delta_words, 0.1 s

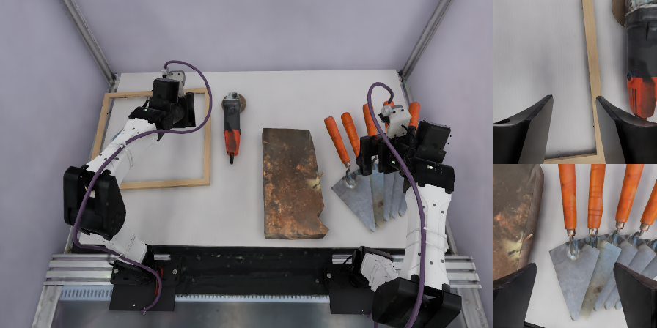R 319 749 414, -20 65 73, 97 1 26, 88. L -221 805 590, 6 69 72, 100 -5 -4, 51. Camera 964, -3 88 47, 100 3 0

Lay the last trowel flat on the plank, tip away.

R left 4 down 2 away 6 tipaway 2 ccw 2 L left 45 up 6 near 14 tipaway 2 cw 2 tipleft 1 close 1
